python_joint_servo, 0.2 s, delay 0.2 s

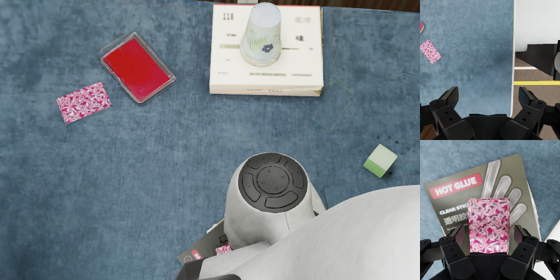R joints 15 9 5 -160 -2 169 40, 345 -117 28, 0 0 -100, -89 -46 0, 72. L joints -1 -41 0 -153 0 113 46, 336 243 320, 3 0 -100, -100 3 -3, 85. Camera 163 -74 845, 41 4 -91, 10 -100 0
right.servo_j([0.261, 0.154, 0.092, -2.800, -0.041, 2.947, 0.700])
right.gripper.move(0.072)
left.servo_j([-0.018, -0.718, 0.003, -2.670, 0.000, 1.979, 0.795])
left.gripper.move(0.085)

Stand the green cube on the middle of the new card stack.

right.servo_j([0.166, 0.087, 0.077, -2.759, -0.015, 2.844, 0.482])
